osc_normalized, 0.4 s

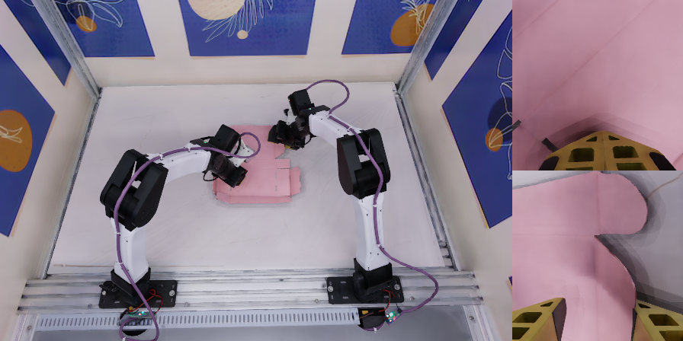R 482 -94 24, 26 44 -86, -6 -88 -47, 43. L 348 40 15, 17 -36 -92, -68 -72 15, 0. Camera -179 -11 955, 51 -1 -86, -2 -100 0

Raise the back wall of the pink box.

[-0.003, 0.008, 0.002, -0.003, -0.001, 0.003, 0.10, 0.000, 0.000, 0.000, -0.001, -0.006, 0.000, 1.00]
